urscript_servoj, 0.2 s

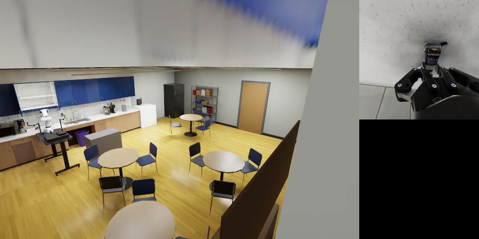R joints -6 41 -5 -118 93 153 -137, 581 -81 15, 40 34 -85, -63 78 1, 32. Camera -5856 957 1906, 64 -71 -30, -74 -67 0
servoj([-0.1064, 0.7141, -0.0835, -2.0611, 1.6216, 2.6777, -2.3998])
rq_move(160)

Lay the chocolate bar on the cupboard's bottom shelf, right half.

servoj([-0.1070, 0.6284, -0.1006, -2.1275, 1.5572, 2.6696, -2.3526])
rq_move(255)
